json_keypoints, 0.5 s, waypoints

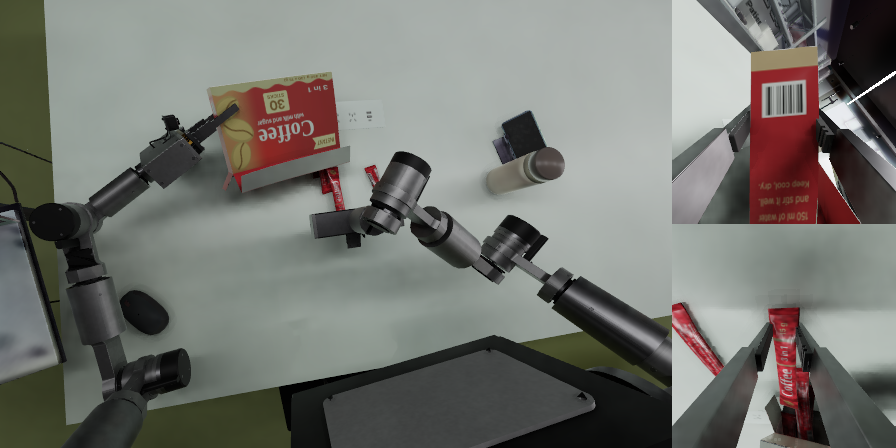R 391 -20 24, 10 -1 -99, 8 100 -1, 22. L 628 166 145, 51 -86 -3, -48 -31 82, 45. Base. Camera 342 104 723, 6 -15 -99, -22 -97 13
{"right": {"points": [378.8, -18.2, 143.7, 389.7, -41.0, 24.6, 392.9, 1.1, 24.3]}, "left": {"points": [566.7, 269.7, 148.7, 612.1, 156.2, 171.4, 643.3, 176.7, 118.0]}, "base": [0.0, 0.0, 0.000]}

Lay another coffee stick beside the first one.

{"right": {"points": [376.3, -42.1, 144.3, 380.8, -53.2, 24.5, 381.0, -33.2, 24.3]}, "left": {"points": [565.7, 270.1, 149.2, 612.9, 157.7, 169.2, 641.2, 176.4, 121.4]}}
